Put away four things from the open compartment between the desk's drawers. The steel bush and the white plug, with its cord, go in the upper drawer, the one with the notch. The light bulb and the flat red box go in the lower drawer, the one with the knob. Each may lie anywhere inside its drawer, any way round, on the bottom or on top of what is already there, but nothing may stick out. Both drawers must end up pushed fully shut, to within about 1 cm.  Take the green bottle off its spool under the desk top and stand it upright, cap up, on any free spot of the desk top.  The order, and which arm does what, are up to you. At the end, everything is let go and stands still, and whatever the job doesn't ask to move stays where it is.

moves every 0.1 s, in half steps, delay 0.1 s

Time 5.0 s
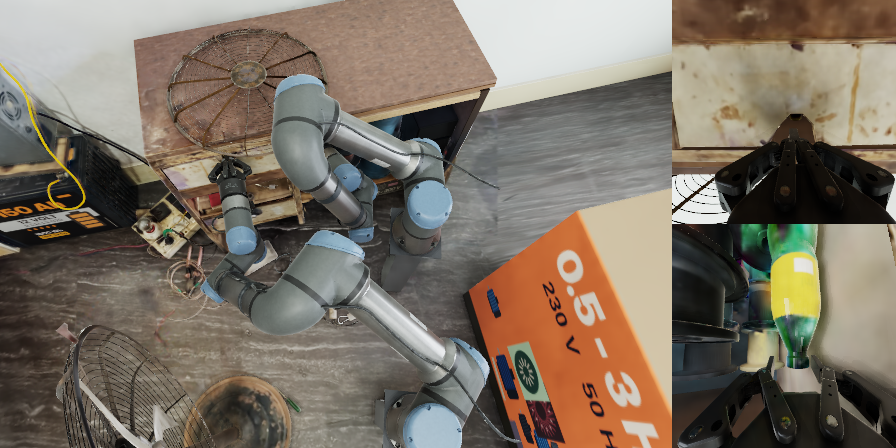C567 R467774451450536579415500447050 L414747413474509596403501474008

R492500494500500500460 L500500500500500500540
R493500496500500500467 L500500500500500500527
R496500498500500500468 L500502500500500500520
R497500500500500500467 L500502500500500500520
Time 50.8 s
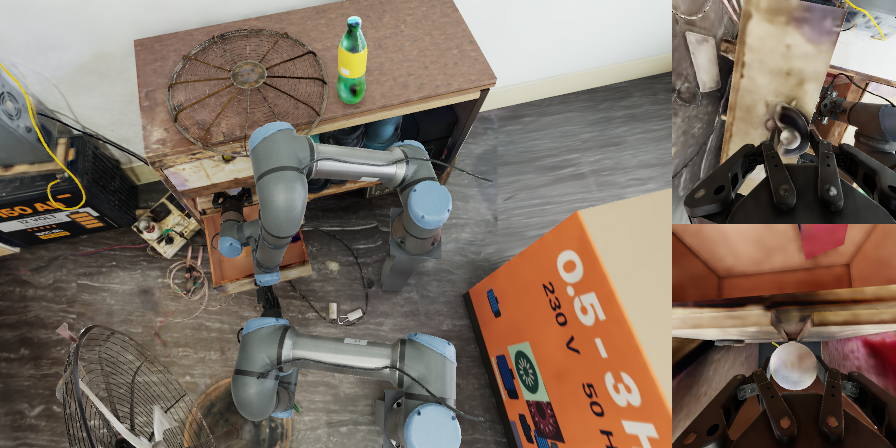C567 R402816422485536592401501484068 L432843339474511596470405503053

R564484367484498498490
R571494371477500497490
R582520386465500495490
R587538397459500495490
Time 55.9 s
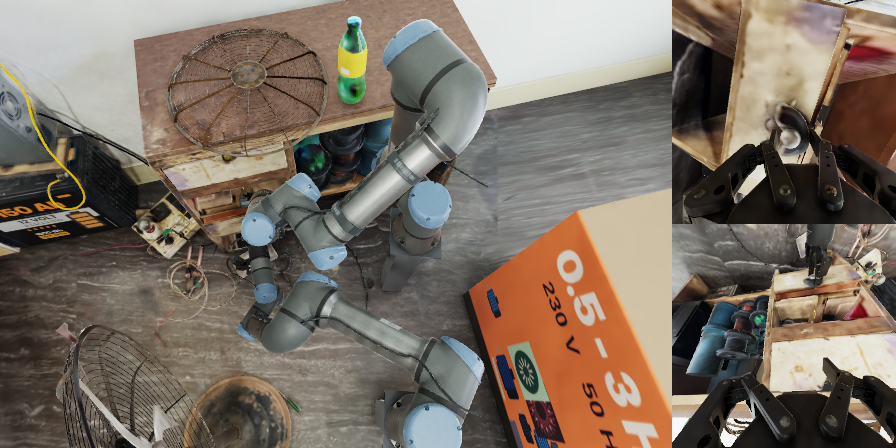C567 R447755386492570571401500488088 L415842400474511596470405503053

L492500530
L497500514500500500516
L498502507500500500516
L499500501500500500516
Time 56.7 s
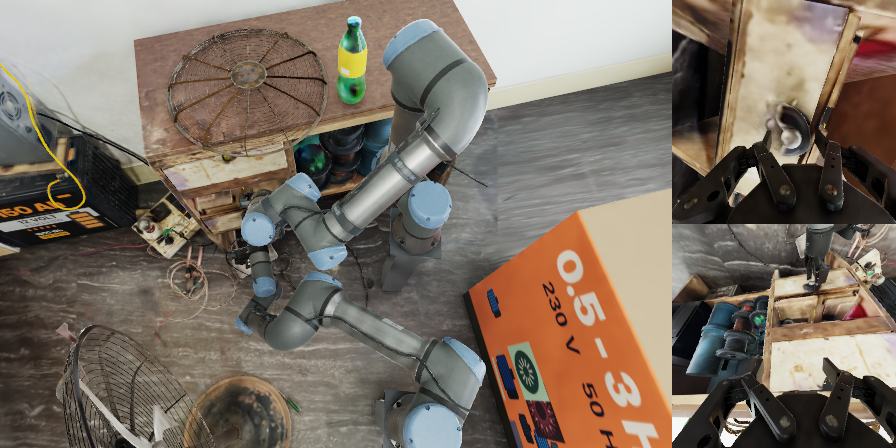C567 R447754385491570570401500488088 L414843405474511596470405503069

hold
L503498489
L506496475
L512494449
L516494432
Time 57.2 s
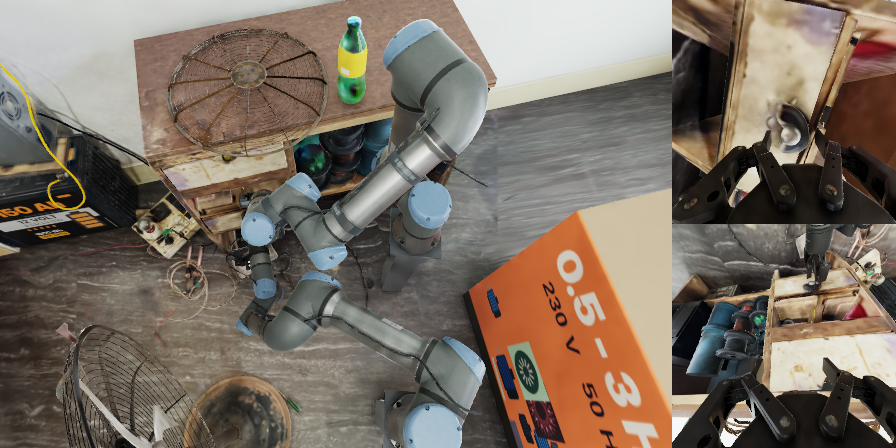C567 R447754385491570570401500488088 L415842402474511596470405503069

L519492421
L520492420
L517494437
L512496455
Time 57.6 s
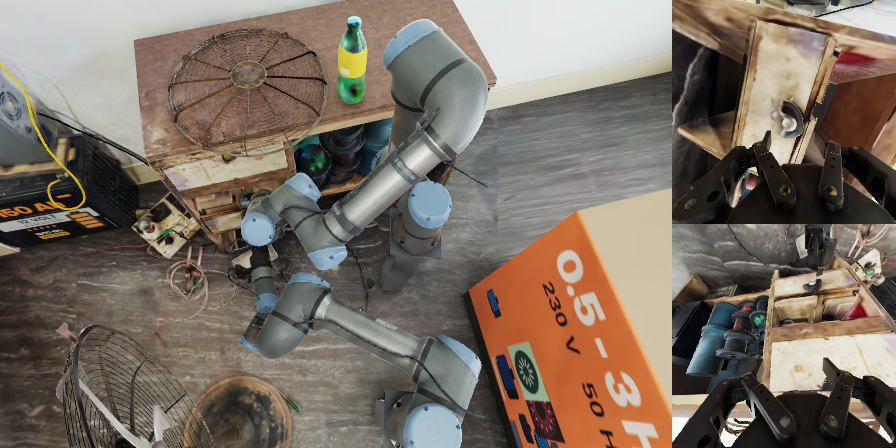C567 R447754385491570570401500488088 L419841389474511596470405503069

L505498479
L502498490
hold
hold
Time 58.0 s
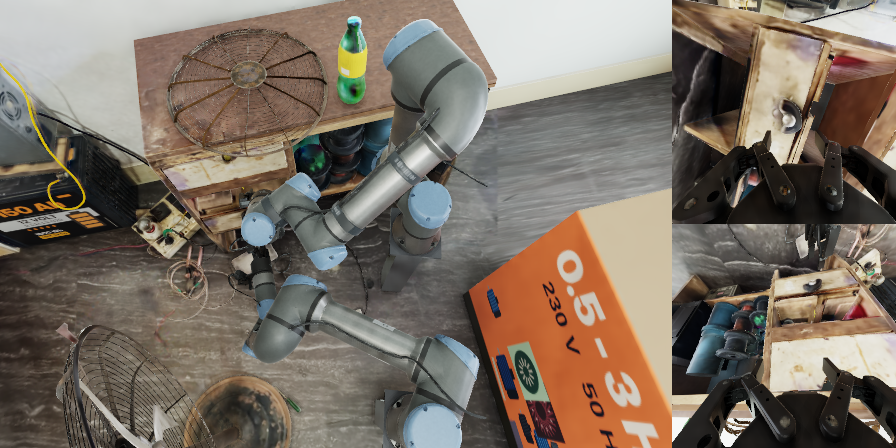C567 R447754385491570570401500488088 L420841385474511596470405503069

hold
hold
hold
hold
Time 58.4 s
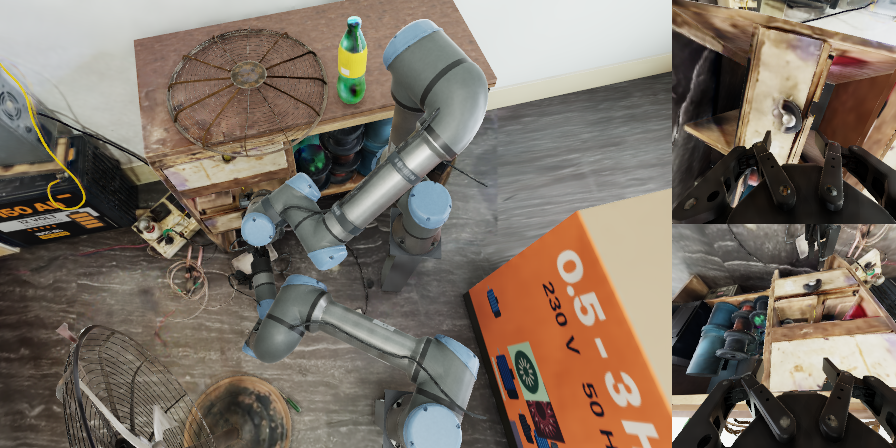C567 R447754385491570570401500488088 L420841385474511596470405503069

hold
hold
hold
hold
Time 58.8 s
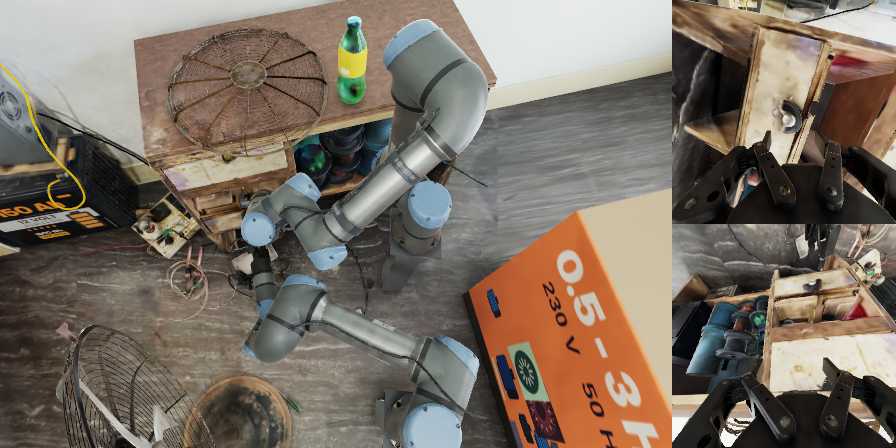C567 R447754385491570570401500488088 L420840385474511596470405503069

hold
hold
hold
hold
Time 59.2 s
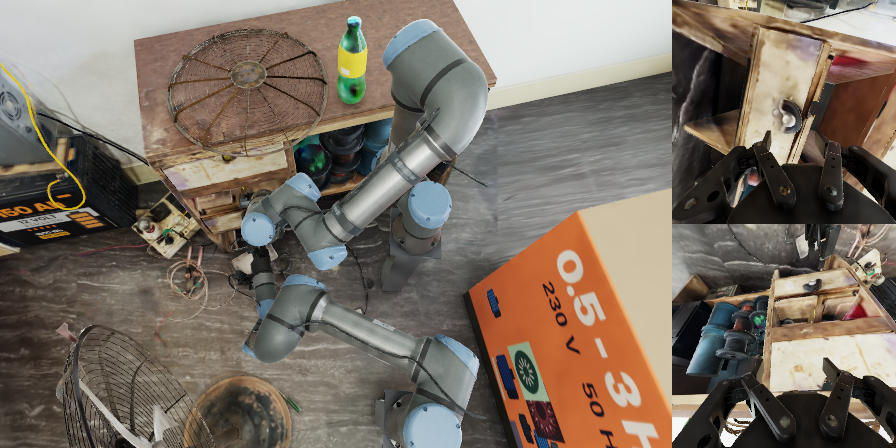C567 R447754385491570570401500488088 L420840385474511596470405503069

done
